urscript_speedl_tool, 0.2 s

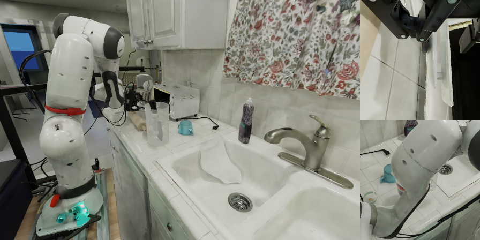R -259 347 1143, 66 41 62, 32 -91 27, 48. Camera 658, 0 38 93, 100 0 0

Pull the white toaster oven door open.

speedl(in_tool([0.000, 0.007, -0.091, -0.18, 0.02, -0.01]), a=5)
rq_move(77)
